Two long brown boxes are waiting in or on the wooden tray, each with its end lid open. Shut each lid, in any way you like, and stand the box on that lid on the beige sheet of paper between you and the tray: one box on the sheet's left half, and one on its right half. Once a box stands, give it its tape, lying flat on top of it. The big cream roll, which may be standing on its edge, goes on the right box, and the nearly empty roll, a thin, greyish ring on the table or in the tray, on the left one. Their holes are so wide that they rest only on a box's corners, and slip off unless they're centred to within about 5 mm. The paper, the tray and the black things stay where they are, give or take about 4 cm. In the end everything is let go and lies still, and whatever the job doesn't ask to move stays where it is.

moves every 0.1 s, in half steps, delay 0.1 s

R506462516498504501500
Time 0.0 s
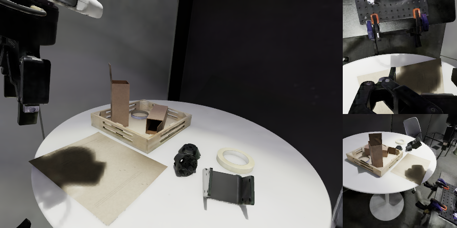C521 R439529316475597500427481565084e374441231

R512424532494506502500
R517414557491510505500
R521416577488514508500
R523432588485516510500
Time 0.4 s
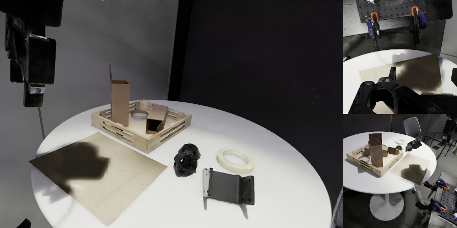C521 R441521320476597501428482567084e376440233

R520456572485512510500
R521462574484514512500
R522458578482514513500
R523450585482516513500
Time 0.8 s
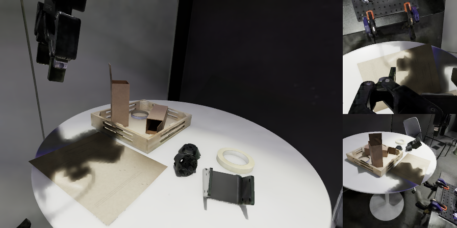C521 R445515330474597497433484573084e383435243

R520456572485514510500
R521458577485514510500
R522458581485514510500
R522456590484516512500
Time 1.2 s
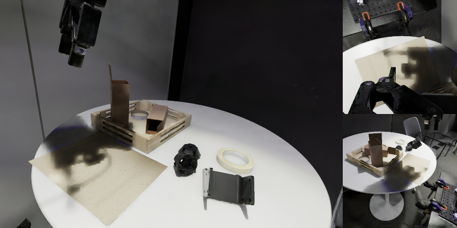C521 R448510341471595494439486578084e391433255

R517464572487512509500
R520470578487512509500
R519474584487514509500
R520474591485516510500
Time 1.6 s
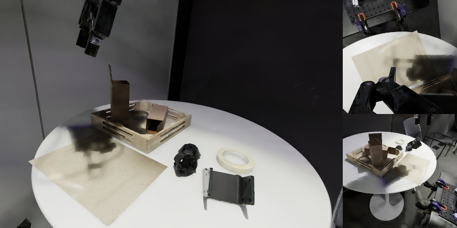C521 R451506350468594491443489581084e397432264

R521480598485514510500
R522488605485514510500
R522494602485514510500
R521504604487512509500
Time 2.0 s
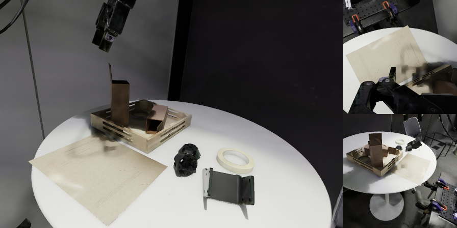C521 R454504362465593489449491585084e405434276

R519512602487512509500
R518516601488510508500
R514522599488510508500
R514528599490508506500
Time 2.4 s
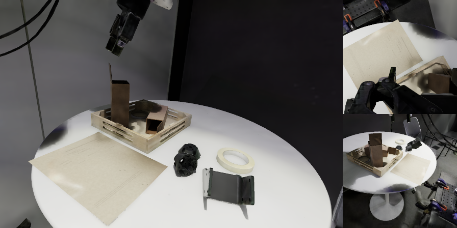C521 R457507378462591486454494589084e414440291

R513534597490508506500
R509524574492506507500
R509526574492506507500
R509528574494506505500
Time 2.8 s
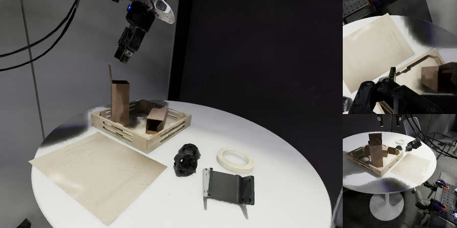C521 R458514390460590484456497590084e420448302

R509532582494506505500
R506528571494506505500
R505528567494506505500
R506524559494506505500
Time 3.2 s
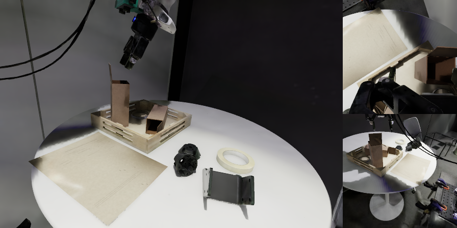C521 R460519400459589483458498591084e425457311

R505518551495504504500
R502514546495504504500
R501512538497504503500
R500508534
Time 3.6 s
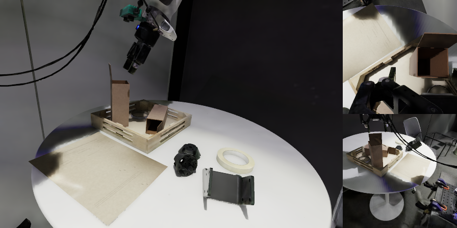C521 R461523406458589482459499591084e429466318

R499506527
R497504524497504503500
R497504521495504504500e521580537
R497504521495504504500e525596542
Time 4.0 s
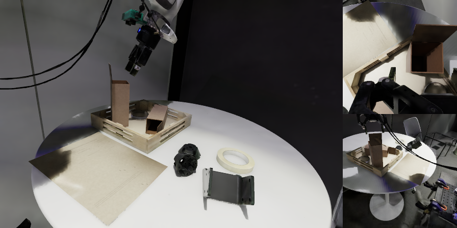C521 R461525410457589482460499592084e431473322

R499506520
R500506516
R498506510
R497500505e506530510
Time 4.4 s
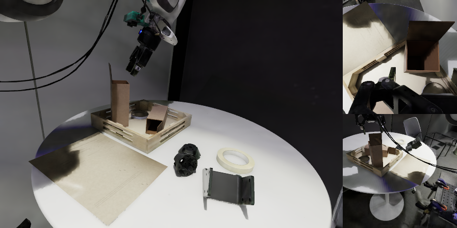C521 R461525412456588482461499592084e433481325

R497496503e502518506
R499494498
R503494495e501506502
R506498495e498502501
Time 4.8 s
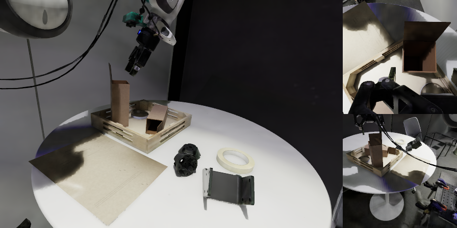C521 R460525413456588482460500592084e434485327

R503500497e496496501
Re493492501
R496500501e490488501
R494498502e487484500
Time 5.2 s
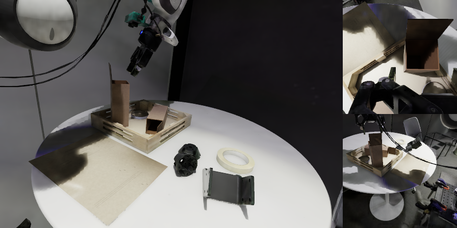C521 R462526412455588482462500592084e435487327

R496498501e489482499
Re490480498
Re492480497
Re492482497
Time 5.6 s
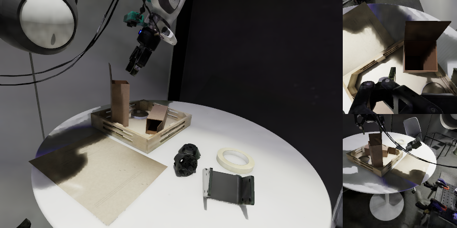C521 R461525413456588482461500592084e435487327

Re492482497
Re490482498
Re490482498
Re490480498
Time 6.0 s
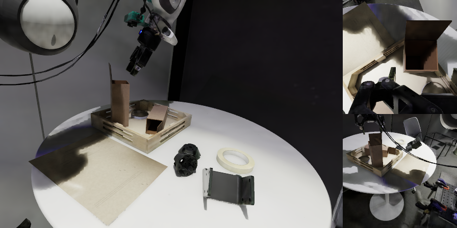C521 R461525412456588482462500592084e435487327

R492512499
R488522495499498498500
R478540493499496498500
R470546484
R465550475499494498500
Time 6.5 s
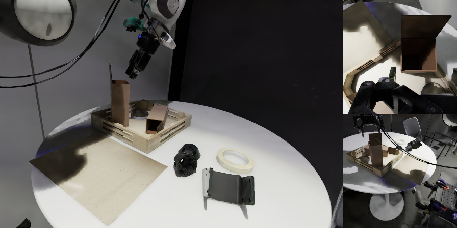C521 R460530414456588482462500592084e435483325

R467546468499494498500
R470542465
R477530467
R484520472
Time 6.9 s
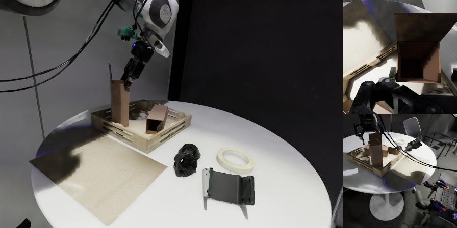C521 R455537413457588479460502592084e434475321

R490508477506498500460
R496500483506498500460
R498496486506498500460
R498494489506498500460
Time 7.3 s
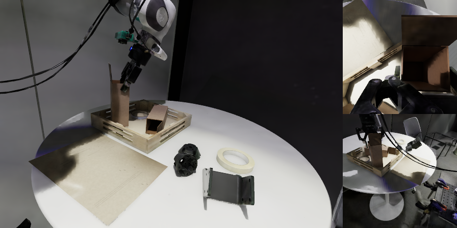C521 R454540411457588479460503592070e433471319

R498496491507498502460
R497498490503500503460
R494504487500500503460
R495510491
